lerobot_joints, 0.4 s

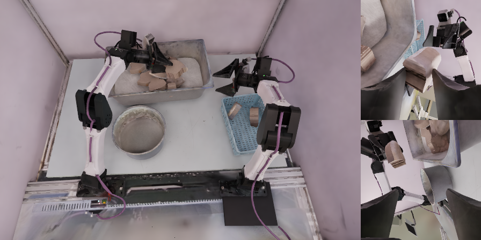R joints -8 105 78 -20 -64 48, 421 -201 217, 43 85 -32, -19 -26 -94, 83. L joints -15 133 127 -35 57 -47, 486 18 246, 19 -92 -35, -4 -36 93, 44. Camera -158 -29 966, 46 -1 -89, -1 -100 1
{"right_j1.pos": -8.2, "right_j2.pos": 105.5, "right_j3.pos": 77.7, "right_j4.pos": -20.3, "right_j5.pos": -64.0, "right_j6.pos": 48.4, "right_grip.pos": 99, "left_j1.pos": -14.7, "left_j2.pos": 133.1, "left_j3.pos": 126.7, "left_j4.pos": -35.0, "left_j5.pos": 57.2, "left_j6.pos": -47.2, "left_grip.pos": 52}

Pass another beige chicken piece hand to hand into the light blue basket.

{"right_j1.pos": -3.4, "right_j2.pos": 108.4, "right_j3.pos": 76.8, "right_j4.pos": 3.9, "right_j5.pos": -64.8, "right_j6.pos": 74.7, "right_grip.pos": 99, "left_j1.pos": -16.8, "left_j2.pos": 139.7, "left_j3.pos": 123.0, "left_j4.pos": -7.0, "left_j5.pos": 60.6, "left_j6.pos": -77.6, "left_grip.pos": 39}
